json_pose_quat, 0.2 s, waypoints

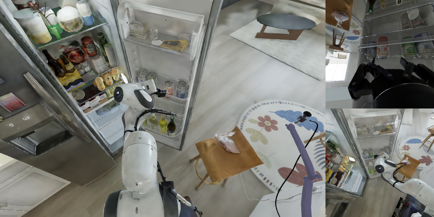R 737 -320 1221, 41 -71 -57, 86 51 -1, 88. Camera 119 -88 1926, 54 -22 -81, -38 -93 0
{"arm": {"position": [0.737, -0.320, 1.221], "rotation": [0.400, 0.440, 0.770, -0.232], "gripper": 0.088}}

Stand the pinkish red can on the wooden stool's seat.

{"arm": {"position": [0.746, -0.349, 1.201], "rotation": [0.398, 0.445, 0.768, -0.230], "gripper": 0.082}}
